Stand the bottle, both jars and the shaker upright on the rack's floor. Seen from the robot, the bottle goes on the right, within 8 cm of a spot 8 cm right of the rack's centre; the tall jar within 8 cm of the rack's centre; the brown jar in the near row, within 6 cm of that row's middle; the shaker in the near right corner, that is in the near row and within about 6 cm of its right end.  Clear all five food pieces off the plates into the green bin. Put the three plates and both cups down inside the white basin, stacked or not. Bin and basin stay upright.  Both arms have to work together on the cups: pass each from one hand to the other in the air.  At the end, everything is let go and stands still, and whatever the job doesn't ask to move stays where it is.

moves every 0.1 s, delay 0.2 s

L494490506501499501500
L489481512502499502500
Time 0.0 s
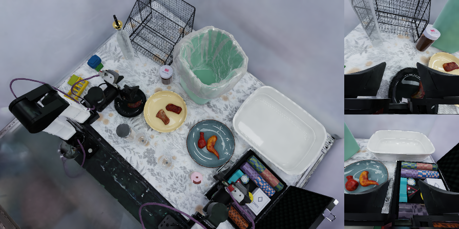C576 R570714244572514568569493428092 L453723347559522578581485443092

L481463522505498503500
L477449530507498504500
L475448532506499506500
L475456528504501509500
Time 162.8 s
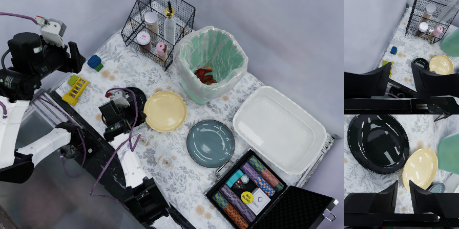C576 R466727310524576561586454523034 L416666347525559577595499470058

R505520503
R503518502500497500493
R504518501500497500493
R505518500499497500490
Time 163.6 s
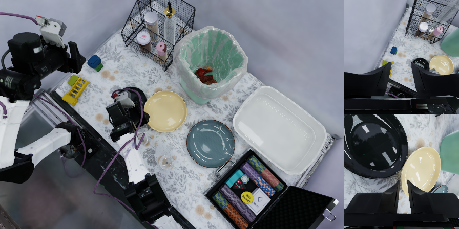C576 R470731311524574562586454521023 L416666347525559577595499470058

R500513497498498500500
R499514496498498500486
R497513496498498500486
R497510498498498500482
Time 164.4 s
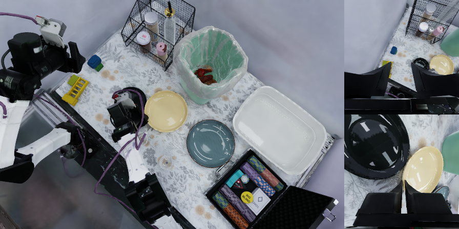C576 R470733311523575562586454522005 L416666347525559577595499470058

R499496499
R499486499
R502468493
R503450487
R509437471500502500496
R515426459502504501496
R512437466504504501496
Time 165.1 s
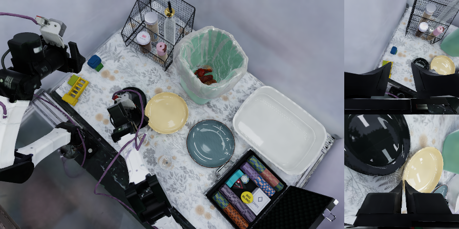C576 R471729307524577559585454525005 L416666347525559577595499470058

R518447458503506500496
R523459453500507498496
R533472450497510497496
R539470456498512497496
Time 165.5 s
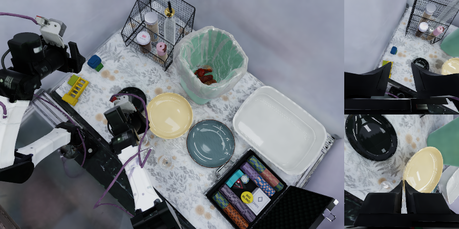C576 R475711298522575562588457521005 L416666347525559577595499470058

R542468466501513497496
R536476476502512497496
R543483481501514496496
R547487484500515496496
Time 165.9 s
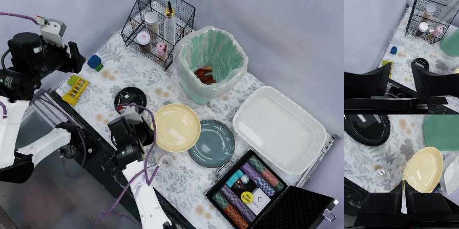C576 R483703287526577559589458516005 L416666347525559577595499470058

R553488484500516496496
R545487486500514496496
R545485487501514496496
R545485488501514496496
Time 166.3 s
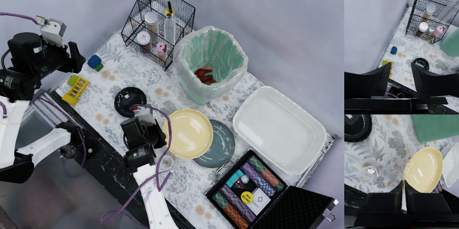C576 R496702284533577554590457505005 L416666347525559577595499470058

R550487488501516496496
R544488488501514496496
R544489488500514496496
R544489488500513496496
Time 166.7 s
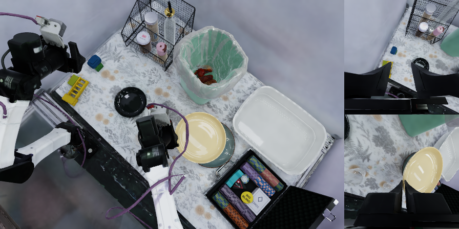C576 R509700283540577550590457494005 L416666347525559577595499470058

R549488488500514497496
R542488489500512497496
R543488490500510497496
R541488493500509497496
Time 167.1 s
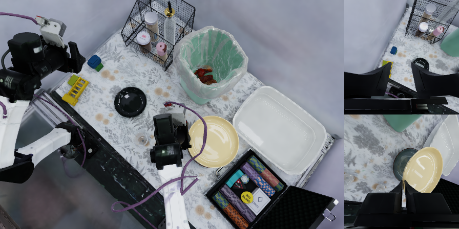C576 R522699282546577544588457482005 L416666347525559577595499470058

R545487495500509497496
R538487496501507497496
R538487500501505497496
R537487505502504498496
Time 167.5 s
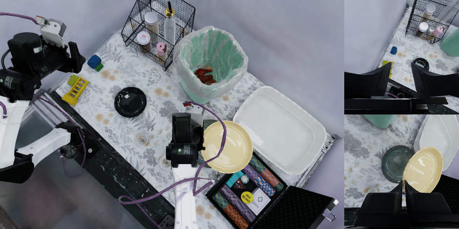C576 R535699280552577538586456473005 L416666347525559577595499470058

R543487509502504498496
R537488511503504498496
R538492513502503498496
R537494514
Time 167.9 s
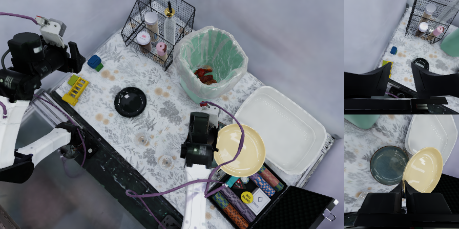C576 R548697279554576535583455468005 L416666347525559577595499470058

R542493518501501498496
R537492516502501498496
R539492516502501497496
R537494517502499498496
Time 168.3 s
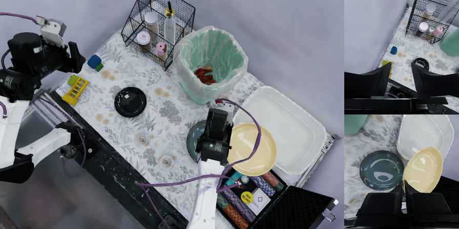C576 R559698282555577532582455465005 L416666347525559577595499470058

R543493520502498498496
R536493519502498498496
R538494517502499498496
R538494518502498498496
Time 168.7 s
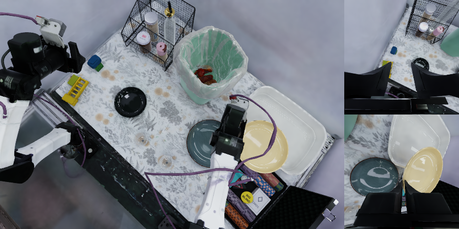C576 R570699285555577532582455464005 L416666347525559577595499470058

R543494522502498497496
R535495518502498498496
R537496515501498498496
R537496515501498498496
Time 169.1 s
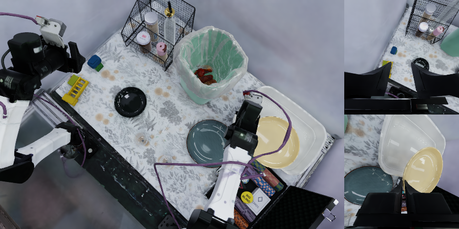C576 R582700289556576532582455464005 L416666347525559577595499470058

R538493518502498498496
R535496514
R528501508
R520504506
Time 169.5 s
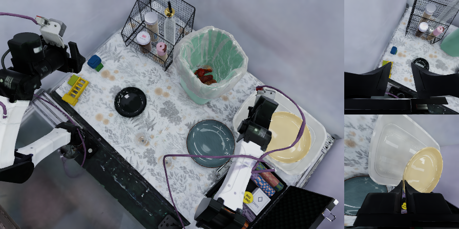C576 R593700294557575534581455463005 L416666347525559577595499470058

R515504505
R513502505
R512500505
R512498504
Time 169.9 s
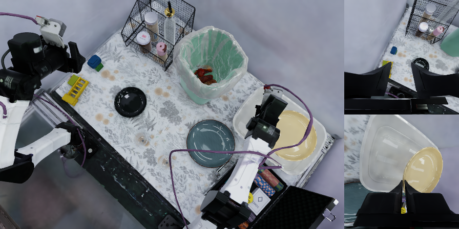C576 R598703296556576534582456464005 L416666347525559577595499470058

R511498504
R511499503
R511499504
R509498503
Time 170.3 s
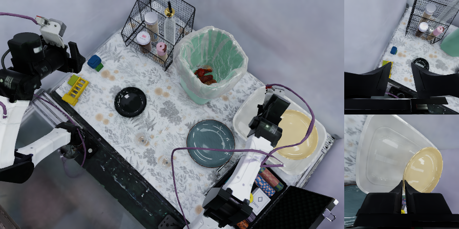C576 R600704297556576534582456464005 L416666347525559577595499470058

R507496502
R504495501
R504494501
R503495501
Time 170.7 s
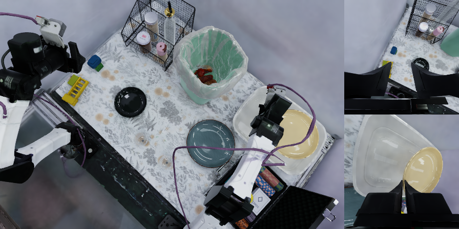C576 R602705297556576534582456464005 L416666347525559577595499470058

R502498500
hold
hold
hold
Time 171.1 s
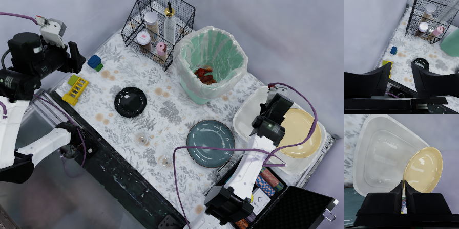C576 R602704297556575534582455465005 L416666347525559577595499470058

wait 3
R503509500
R506519500
R506532500
R504543500
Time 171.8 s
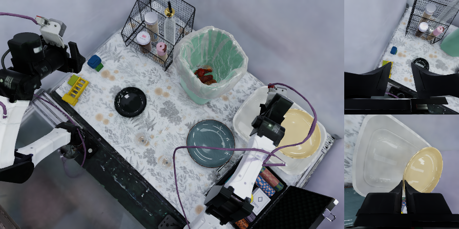C576 R603705297556575534582455465005 L416666347525559577595499470058

R503545502
R502537505502499498496
R504523508504499497496
R504520508504499497496
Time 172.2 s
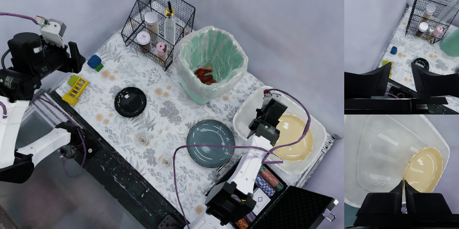C576 R603719295555578531583455466005 L416666347525559577595499470058

R503520507503499497496
R502522505502499498496
R500522503
R500518503
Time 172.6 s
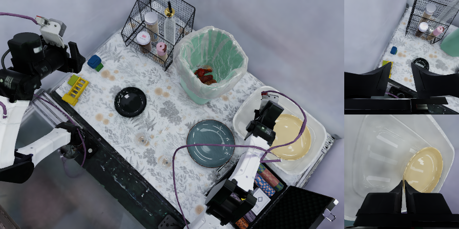C576 R604723297556576533582455465005 L416666347525559577595499470058

R499515502
R499514502
R499516501
R498517501
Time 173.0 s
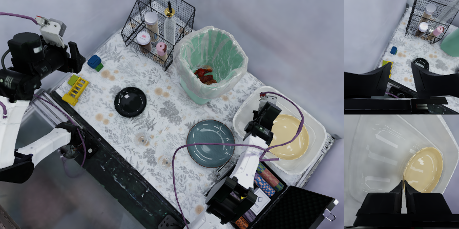C576 R604726297556576534582454465005 L416666347525559577595499470058

R498517501
R498514501
R498511500
R498509500
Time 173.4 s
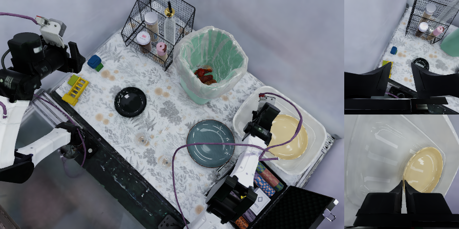C576 R604729297556575534582454465005 L416666347525559577595499470058

R498508500
R498508500
R497508500
R497507500
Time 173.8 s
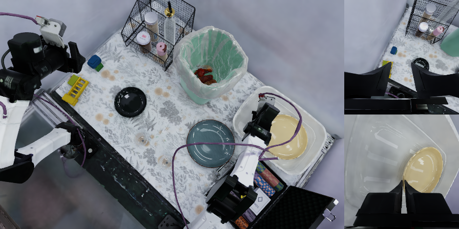C576 R605729297557575534582454465005 L416666347525559577595499470058

R498504500
hold
hold
hold
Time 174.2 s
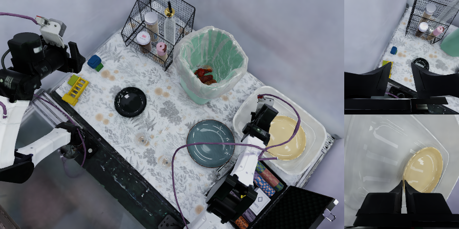C576 R604731297556576534582454465005 L416666347525559577595499470058

hold
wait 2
R501500499500501500514
R502501499500501500511
R499495499500501500510
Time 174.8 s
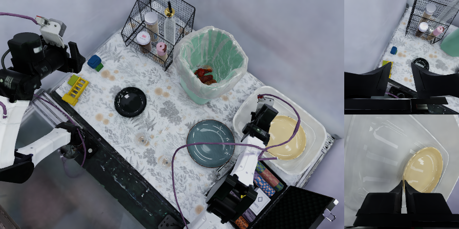C576 R604731297556575534582454465005 L416666347525559577595499470058

R494490499
R490474499
R487459499
R487438499
